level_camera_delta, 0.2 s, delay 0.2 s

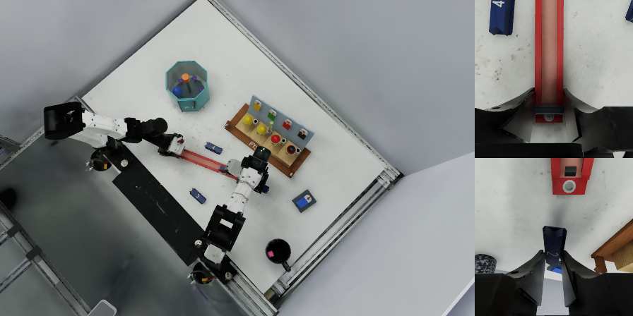R 87 1423 207, 0 100 -6, 41 5 91, 20. L -238 1468 356, 71 64 -29, -37 0 -93, 40. Camera 1487, 0 98 22, 100 0 0

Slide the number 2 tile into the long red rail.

R488508524506495498480 L500500500500500500460
